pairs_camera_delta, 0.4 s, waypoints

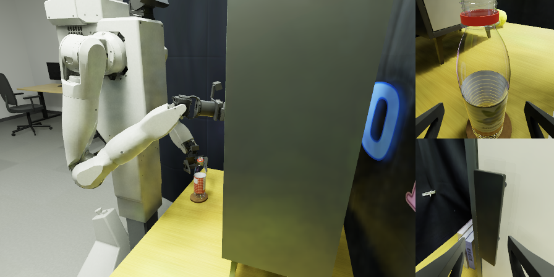R 106 -106 981, 96 6 28, 25 33 -91, 47. L -50 172 1335, 26 53 -81, -96 10 -24, 89. Camera 758, 0 -94 -34

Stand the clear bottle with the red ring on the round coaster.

R: position x=-19 y=-1 z=-7 rotation rx=-0.5 ry=-0.5 rz=-0.1 grip=+1 | L: position x=-8 y=-18 z=+14 rotation rx=-0.5 ry=+0.0 rz=+0.1 grip=+1
